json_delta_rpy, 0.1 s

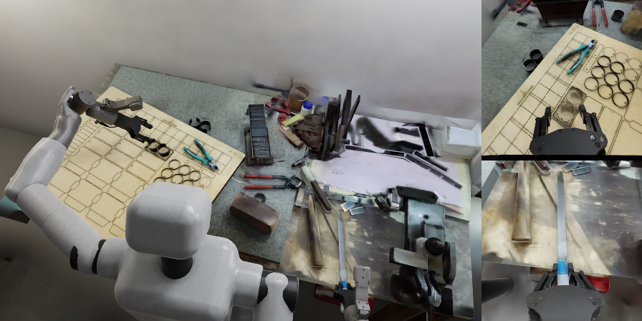R 140 -454 -8, 70 7 -71, 10 -100 0, 19. L 517 301 112, 20 -67 -71, -96 -29 0, 55. Camera -220 -187 1194, 53 10 -84, 20 -98 0

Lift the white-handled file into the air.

{"right": {"position": {"x": 0.0, "y": 0.1, "z": 3.8}, "grip": 0.00}}
